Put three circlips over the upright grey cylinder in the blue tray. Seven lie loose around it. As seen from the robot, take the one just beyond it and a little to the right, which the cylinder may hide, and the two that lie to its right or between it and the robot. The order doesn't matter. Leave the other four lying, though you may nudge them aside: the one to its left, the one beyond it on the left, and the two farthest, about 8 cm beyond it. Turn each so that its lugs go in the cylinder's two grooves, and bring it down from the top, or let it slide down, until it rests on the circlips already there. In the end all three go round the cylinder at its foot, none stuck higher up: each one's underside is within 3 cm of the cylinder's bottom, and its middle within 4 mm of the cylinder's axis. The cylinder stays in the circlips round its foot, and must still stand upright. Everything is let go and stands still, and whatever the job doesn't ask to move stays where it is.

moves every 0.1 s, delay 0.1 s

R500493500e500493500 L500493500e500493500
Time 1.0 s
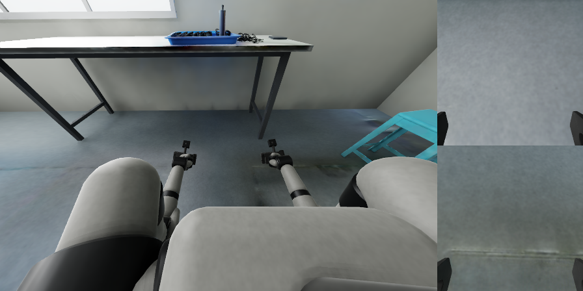C545 R585657386514567573598480499089e572602269 L445658386488568572598521497089e454602270

R499485501e500486500 L502486501e501486500
R499480501e500480501 L502480501e501481500
R499479500e500479500 L501479500e500479500
R499478500e500478500 L501478500e500478500
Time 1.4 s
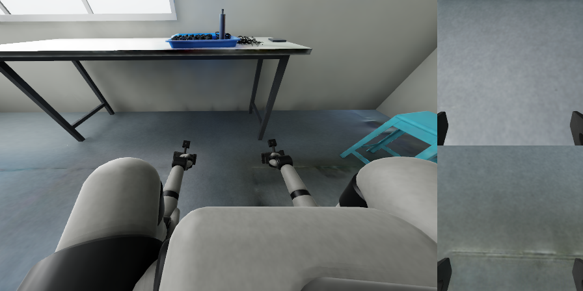C545 R585657386514567573598480499089e572603269 L445658386488568572598521497089e454603270

R500478500e500478500 L502478500e501478500
R500478500e500478500 L502478500e501478500
R500478500e500478500 L502478500e501478500
R500478500e500478500 L501479500e500478500
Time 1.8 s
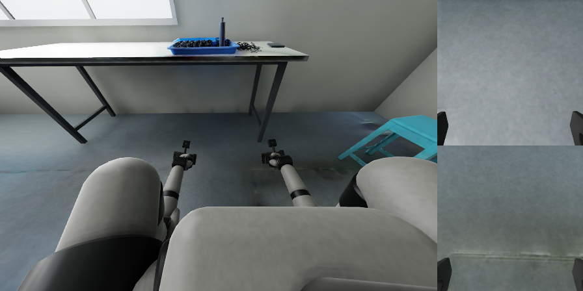C545 R585657386514567573598480499089e572603269 L445658386488568572598521497089e454603270

R500478500e500479500 L501479500e500479500
R500478500e500479500 L501478500e500479500
R500478500e500478500 L501478500e501478500
R500478500e500478500 L501479500e501478500
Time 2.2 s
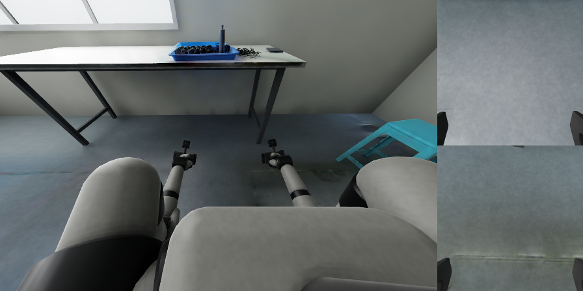C545 R585657386514567573598480499089e572603269 L445658386488568572598521497089e454603270

R500477501e500478500 L501479500e500478500
R500477501e500478500 L501479500e500478500
R500478500e500478500 L501478500e500478500
R499478500e500478500 L501478500e501478500
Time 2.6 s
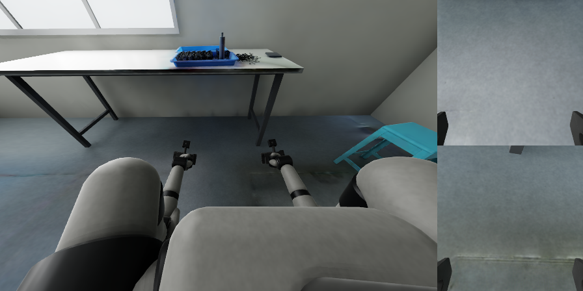C545 R585657386514567573598480499089e572603269 L445658386488568572598521497089e454603270

R499478500e500478500 L501478500e501478500
R500478500e500479500 L501479500e500479500
R500478500e500479500 L501478500e500478500
R500478500e500478500 L501478500e500478500
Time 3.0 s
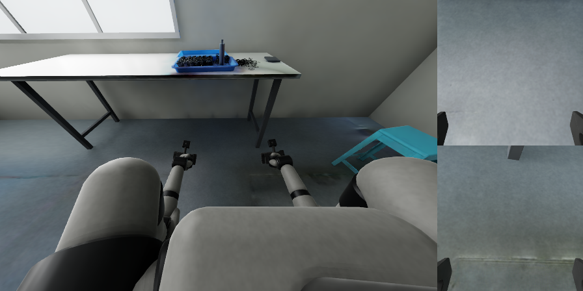C545 R585657386514567573598480499089e572603269 L445658386488568572598521497089e454603270

R500478500e500478500 L501479500e501478500
R500478500e500478500 L501479500e501478500
R500478501e500478500 L501478500e500479500
R500477501e500478500 L501478500e500478500
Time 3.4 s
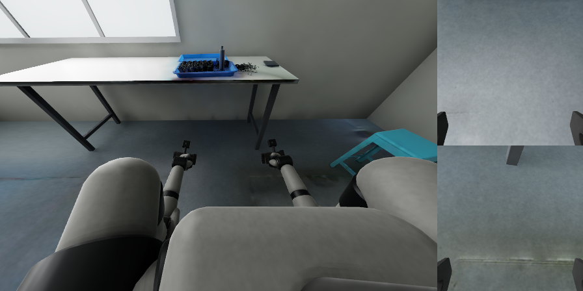C545 R585657386514567573598480499089e572603269 L445658386488568572598521497089e454603270

R500478500e500479500 L501479500e500478500
R500478500e500478500 L501479500e500478500
R499478500e500478500 L501478500e501478500
R500478500e499478500 L501478500e501478500
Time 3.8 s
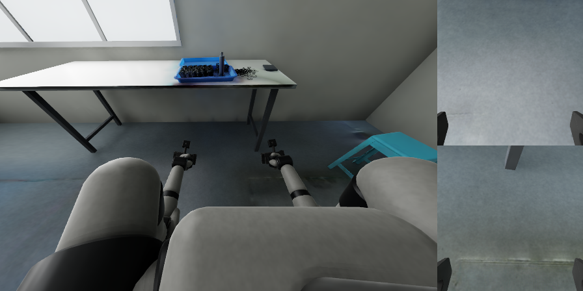C545 R585657386514567573598480499089e572603269 L445658386488568572598521497089e454603270

R500478500e500479500 L501478500e500478500
R499478500e500479500 L501478500e500478500
R499478501e500479500 L501479500e500479500
R499477501e500478500 L501479500e501478500
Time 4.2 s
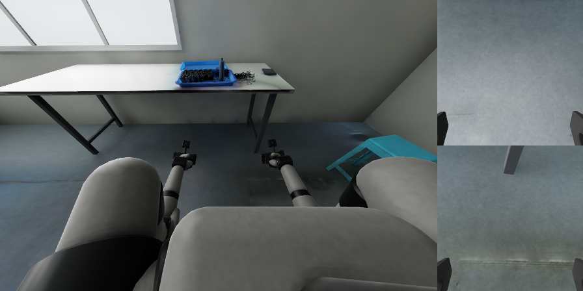C545 R585657386514567573598480499089e572603269 L445658386488568572598521497089e454603270

R500478500e500478500 L501479500e501478500
R500478500e500478500 L501478500e500478500
R500478500e500478500 L501478500e500478500
R500478500e500478500 L501479500e500478500
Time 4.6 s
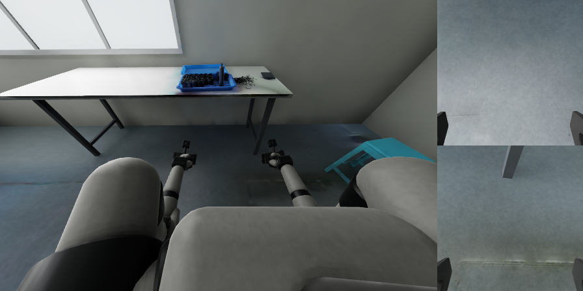C545 R585657386514567573598480499089e572603269 L445658386488568572598521497089e454603270

R500477500e500478500 L501478500e501478500
R500477501e500478500 L501478500e501479500
R500478501e500479500 L501479500e500479500
R499478500e500479500 L501479500e500478500
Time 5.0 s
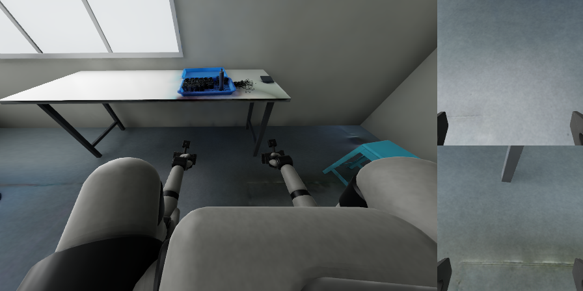C545 R585657386514567573598480499089e572603269 L445658386488568572598521497089e454603270

R499478500e500478500 L501479500e500478500
R500477500e500478500 L501478500e501478500
R500478500e500478500 L501478500e501478500
R500478500e500478500 L501478500e500478500
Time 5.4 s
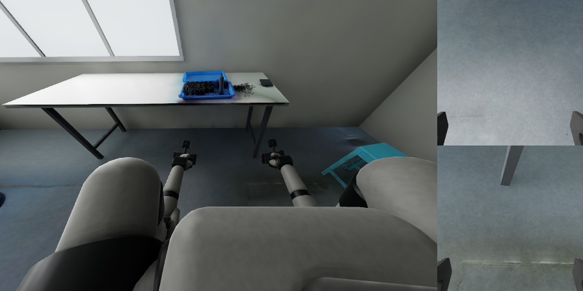C545 R585657386514567573598480499089e572603269 L445658386488568572598521497089e454603270

R500478500e500478500 L501478500e500478500
R500477500e500478500 L501478500e500478500
R500477501e500478500 L501479500e501479500
R500477501e500479500 L501479500e501479500
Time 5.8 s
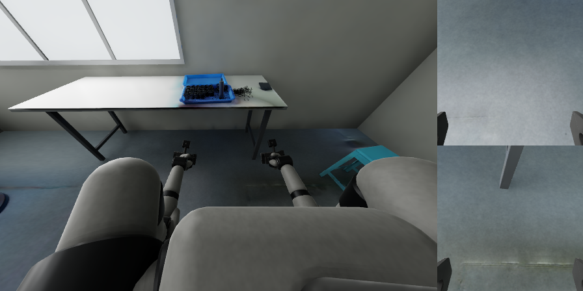C545 R585657386514567573598480499089e572603269 L445658386488568572598521497089e454603270

R500478500e500479500 L501479500e500478500
R499478500e499478500 L501479500e500478500
R499477500e500478500 L501478500e500478500
R499477501e500478500 L501478500e500478500
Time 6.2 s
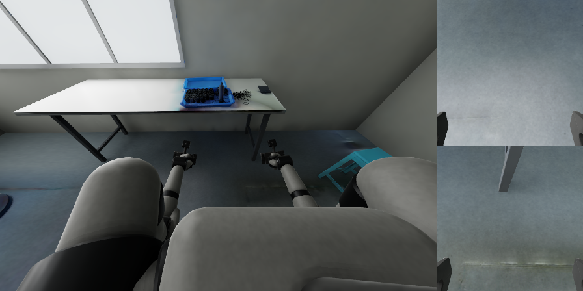C545 R585657386514567573598480499089e572603269 L445658386488568572598521497089e454603270

R500478501e500478500 L501478500e501478500
R500478500e500478500 L501478500e501478500
R500478500e500478500 L501479500e500478500
R499477500e499479500 L501479500e500478500
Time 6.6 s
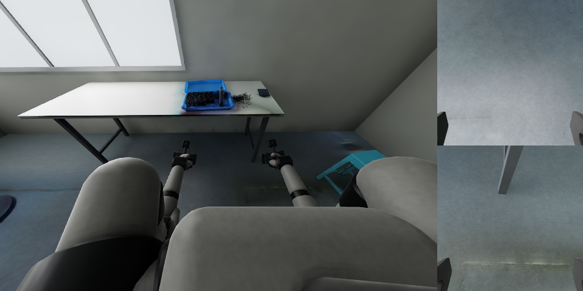C545 R585658385514567573598480499089e572603269 L445658386488568572598521497089e454604270

R499483501e500485500 L501484500e500485500
R499490501e500491500 L501491500e501492500
R500496500e500497500 L501498500e501497500
R500497500e499498500 Le501498500
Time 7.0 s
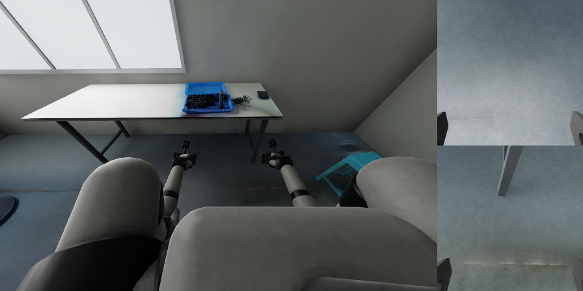C545 R585658385514567573598480499089e572603269 L445658386488568572598521497089e454603270

R500497500e499498500 Le500498500
R499497501e499498500 Le500498500
hold
hold
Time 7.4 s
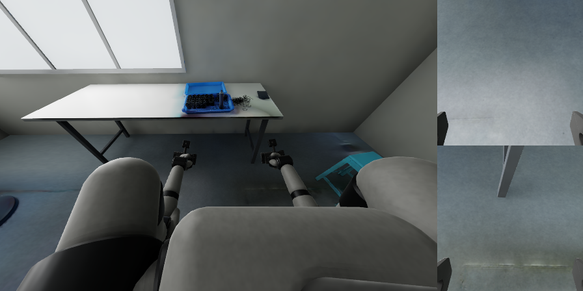C545 R585657386514567573598480499089e572603269 L445658386488568572598520497089e454603271

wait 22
R497488504503499500500 L509484502496507499460
R494477508505499500500 L518469504493514499460
R493471510507499501500 L518456508493517500471
R493473508507499501500 L514457506493516501492
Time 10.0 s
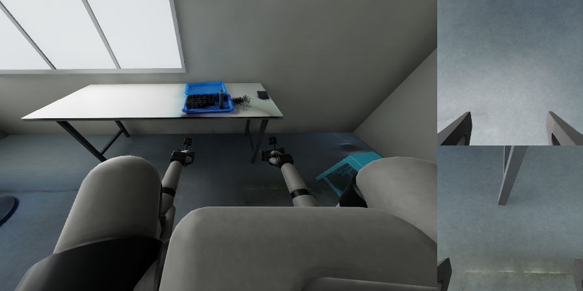C545 R584651388513563576598480499089e572603269 L450652387498573568597518484049e449600272

R492474506507499501500 L511463500491516501500
R493474504507499500500 L511464498491517501500
R493473504507499500500e494503495 L506461497492516502500
R493473504507499501500e493503495 L503460496492516503500
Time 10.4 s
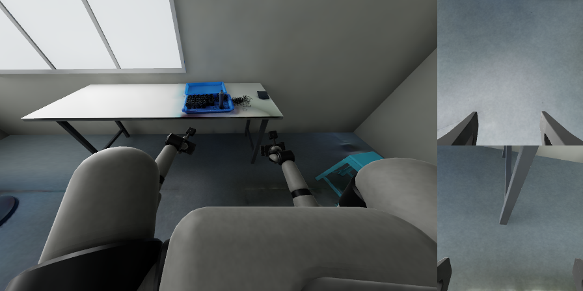C545 R581639391512555583598480499089e572604268 L457635387514582556589514457045e436588279

R491473504507498502500 L501461493492516504500
R493472503507498501500 L499460492492516504500
R494471502507499501500 L495460490493516505500
R493472502507499501500 L493460489493516505500
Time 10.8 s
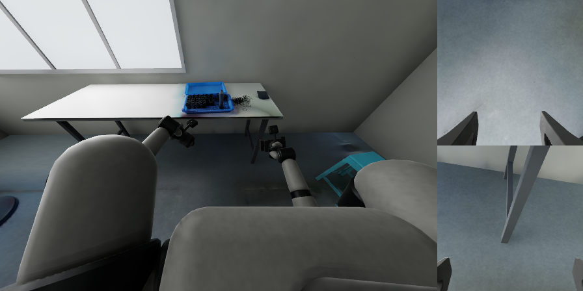C545 R578629393509548587598481499089e571605266 L458622384521588543577512438045e426573284

R493472501507499501500 L490461486493516506500
R493471500507499501500 L489460485493516506500
R494470499507499501500 L486458484494516506500
R495471498507499501500e494502495 L484458483495516507500
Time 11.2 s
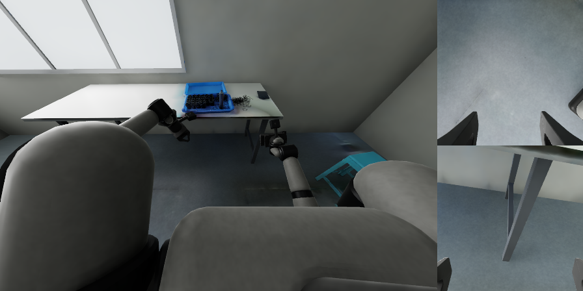C545 R575615394507538592598482500089e570605265 L455606376524594525558507419045e417551284

R495471497507499501500e493502495 L480459481496516508500
R493472496506499501500 L479460478495517508500
R494471496507499501500 L475461476495516508500
R494471496507499501500 L474461474496516509500
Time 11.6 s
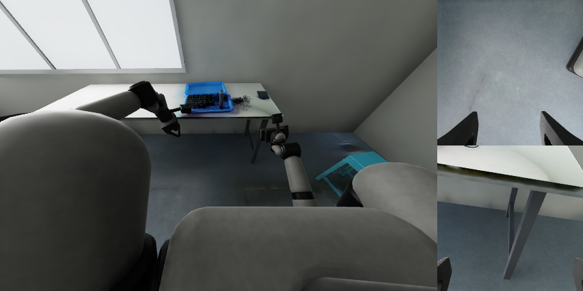C545 R572604393506529596598483499089e569606264 L448590367519597512536505407045e413533278

R494472495507499501500 L471463472496516509500
R494470494507499501500 L470464470496516509500
R494469493507499501500 L468465469497514509500
R494470492507499501500 L468465468498514509500
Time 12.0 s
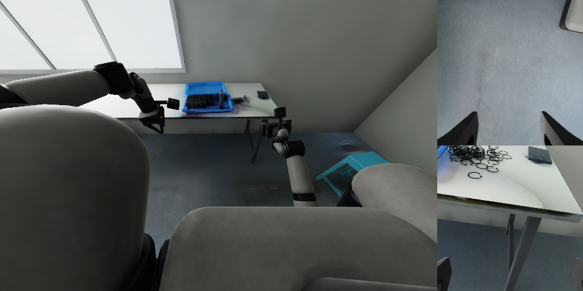C545 R570592391504520598599483499089e569606262 L437576355509600504513503401045e411518266

R494471492507499501500 L467465468498514508500
R494472491507499501500 L466467467498513508500
R496483494504499501500 L478480480499506505500
R498495497 L492492493
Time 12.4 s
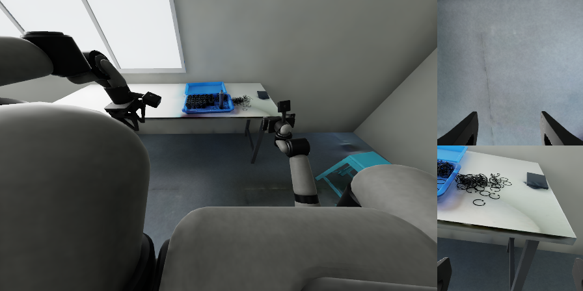C545 R568581388503511599599484499089e568607261 L425563345499600503496503400045e412506255

L501501498
L502502498
L501502498
L501502498
L501502498
hold
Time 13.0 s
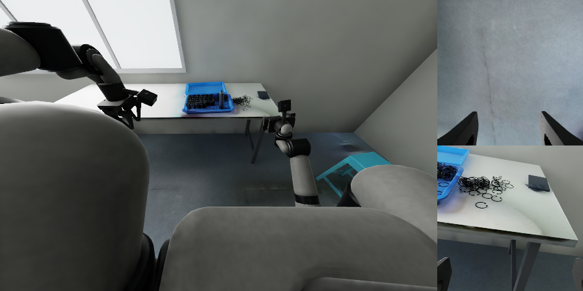C545 R568582388502512599599484500089e568607261 L425563345499600502495502400045e412504253

hold
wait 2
B504497499
B508494499
B512492500
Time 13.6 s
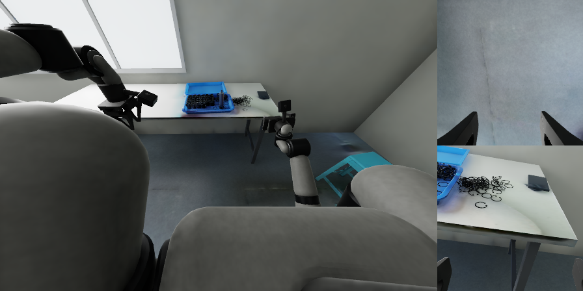C545 R568582388502512599599485499089e569607261 L425564344500600502495502400045e412504253

B515490500
B516489500
B516488500
B516488500
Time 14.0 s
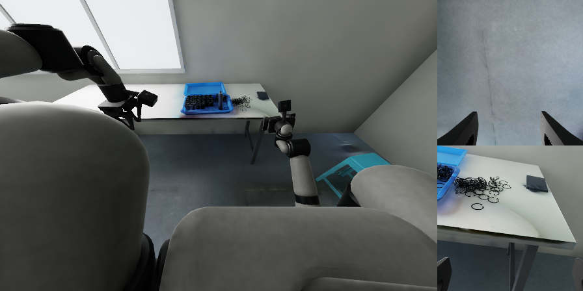C545 R568582388502512599599485499089e568607261 L425564344500600502495502400045e412504253

B516488500
B516488500
B516489500
B516489500
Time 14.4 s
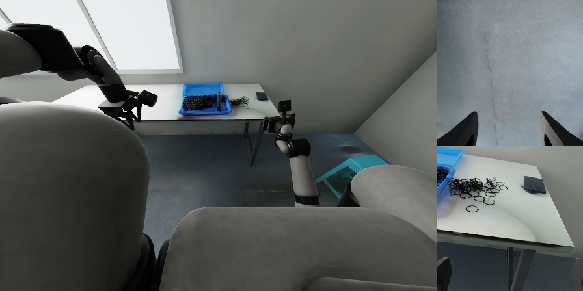C545 R568582388502512599599485499089e568607261 L425564344500600502495502400045e412504253

B516489500
B516488500
B516488500
B516488500
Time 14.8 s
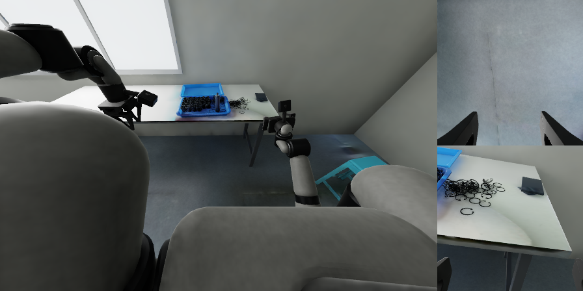C545 R568582388502512599599485499089e568607261 L425564344500600502495502400045e412504253

B516488500
B516489500
B516489500
B516489500
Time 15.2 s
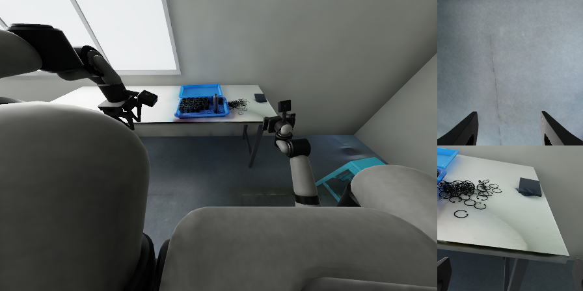C545 R568582388502512599599485499089e569607261 L425564344500600502495502400045e412504253

B516489500
B516488500
B516488500
B516488500
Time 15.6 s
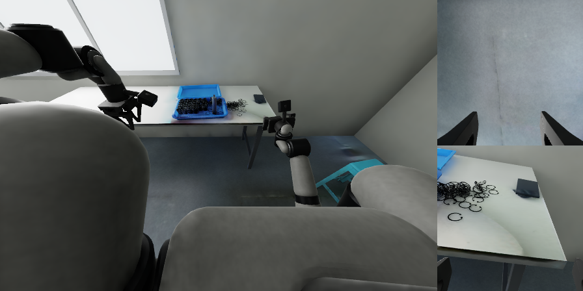C545 R568582388502512599599485499089e568607261 L425564344500600502495502400045e412504253

B516488500
B516489500
B516489500
B516489500
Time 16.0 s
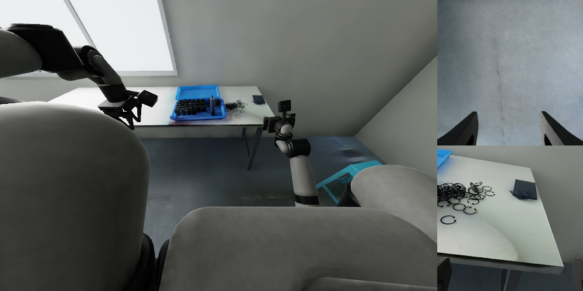C545 R568582388502512599599485499089e569607261 L425564344500600502495502400045e412504253

B516488500
B516488500
B516488500
B516488500
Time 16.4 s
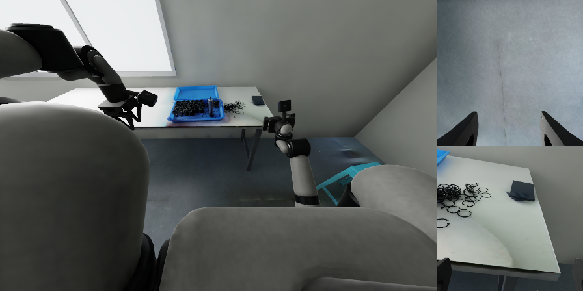C545 R568582388502512599599485499089e568607261 L425564344500600502495502400045e412504253

B516489500
B516489500
B516489500
B516489500
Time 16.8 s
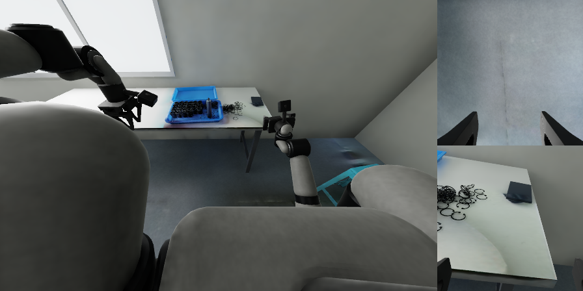C545 R568582388502512599599485499089e569607261 L425564344500600502495502400045e412504253

B516488500
B516488499
B516488500
B516488500
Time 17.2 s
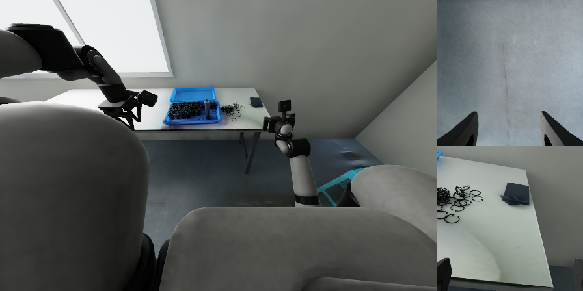C545 R568582388502512599599485499089e568607261 L425564344500600502495502400045e412504253

B516489500
B516489500
B516489500
B516488500
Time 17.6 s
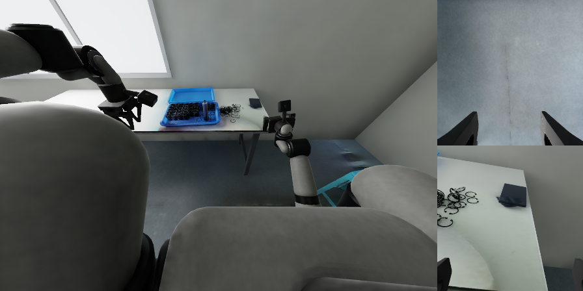C545 R568582388502512599599485499089e569607261 L425564344500600502495502400045e412504253

B516488500
B516488500
B516488500
B516489500
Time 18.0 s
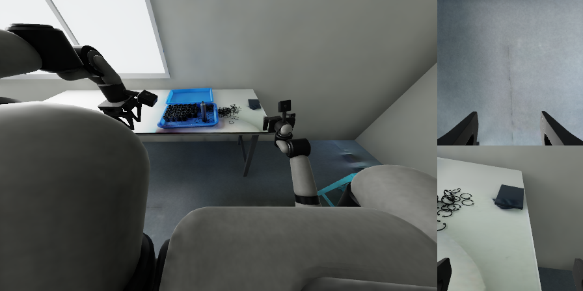C545 R568582388502512599599485499089e568607261 L425564344500600502495502400045e412504253

B516489500
B516489500
B516488500
B516488500
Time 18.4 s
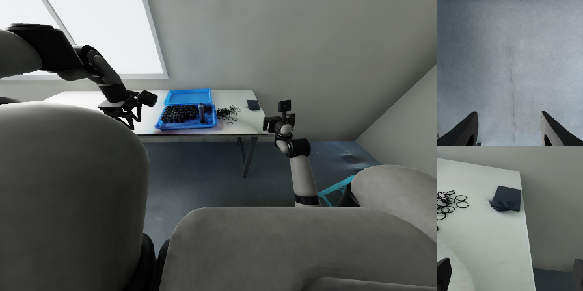C545 R568582388502512599599485499089e569607261 L425564344500600502495502400045e412504253

B516488500
B517489500
B517489500
B516489500
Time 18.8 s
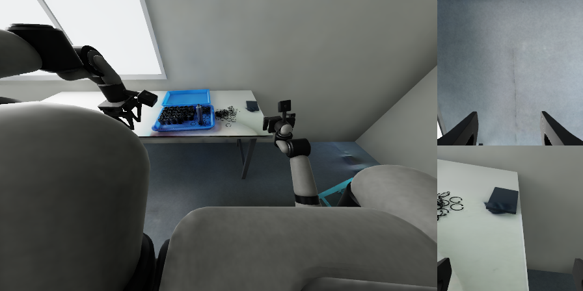C545 R568582388502512599599485499089e569607261 L425564344500600502495502400045e412504253

B516488500
B516488500
B516488500
B516488500
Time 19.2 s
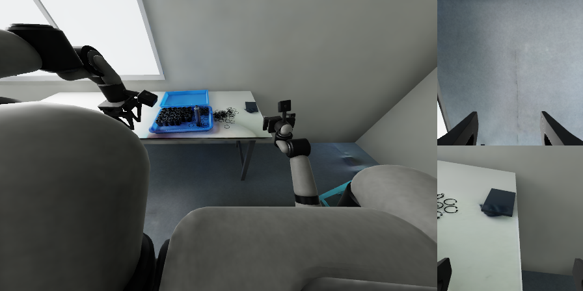C545 R568582388502512599599485499089e568607261 L425564344500600502495502400045e412504253

B516489500
B516489500
B516489500
B516488500
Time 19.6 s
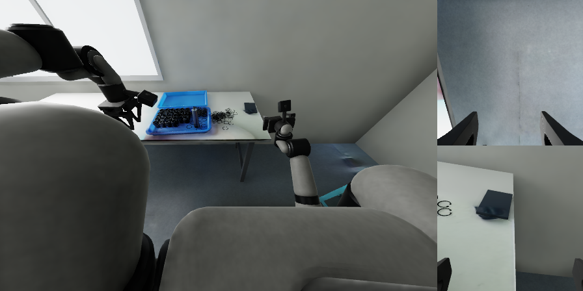C545 R568582388502512599599485499089e569607261 L425564344500600502495502400045e412504253

B516488500
B516488500
B516488500
B516489500
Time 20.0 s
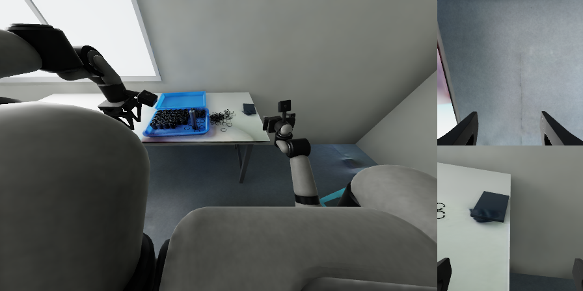C545 R568582388502512599599485499089e568607261 L425564344500600502495502400045e412504253

B516489500
B516489500
B516489500
B516488500
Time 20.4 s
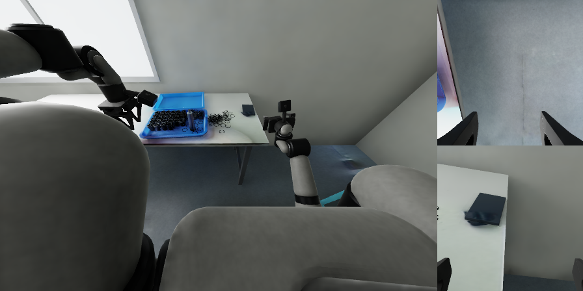C545 R568582388502512599599485499089e568607261 L425564344500600502495502400045e412504253

B516488500
B516488500
B516488500
B516489500
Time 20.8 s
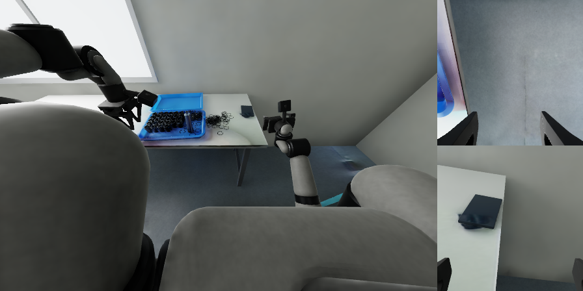C545 R568582388502512599599485499089e568607261 L425564344500600502495502400045e412504253

B516489500
B516489500
B516488500
B516488500
